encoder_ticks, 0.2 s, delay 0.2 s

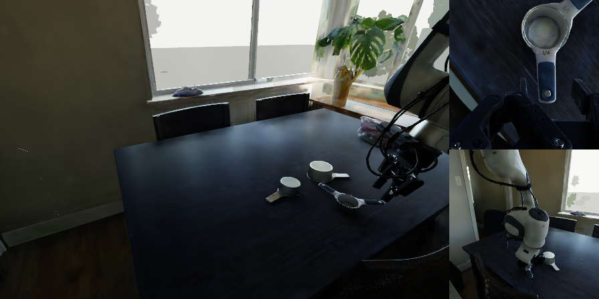R joints -25 28 6 -138 66 163 45, 438 -139 76, 21 27 -94, 78 -63 -1, 54. Camera 195 499 475, 79 -42 -46, -47 -88 0
1766,2372,2116,476,2803,3897,2557,54

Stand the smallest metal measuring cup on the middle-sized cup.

1763,2380,2119,486,2810,3895,2546,53
